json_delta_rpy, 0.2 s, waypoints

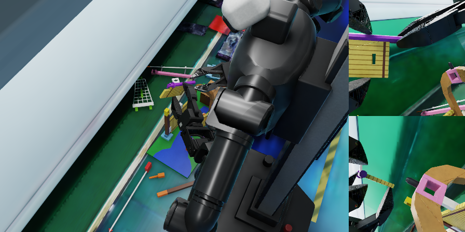R 243 -25 286, 70 72 0, -64 62 -46, 31. L 278 30 284, 69 -73 1, 34 32 -88, 72. Camera -68 731 1265, 26 -50 -83, -89 -46 0

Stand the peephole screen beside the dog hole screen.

{"right": {"position": {"x": 4.3, "y": 3.7, "z": 1.1}, "rotation": {"roll": 0.1, "pitch": -0.1, "yaw": -0.1}}, "left": {"position": {"x": 0.1, "y": 0.1, "z": -0.2}, "grip": 0.66}}
